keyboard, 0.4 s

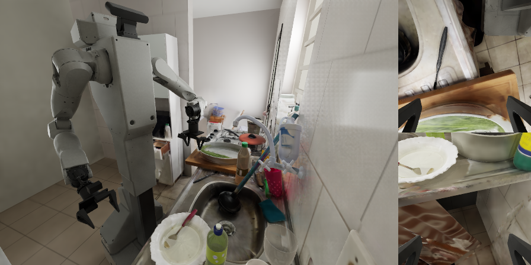R -353 509 460, 72 47 -51, -57 0 -82, 89. L -31 396 852, 0 100 -1, -77 1 64, 89. Base. Head 0 33. Camera 601, 0 34 94, 100 0 0

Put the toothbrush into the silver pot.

B 20 -1 -0.7
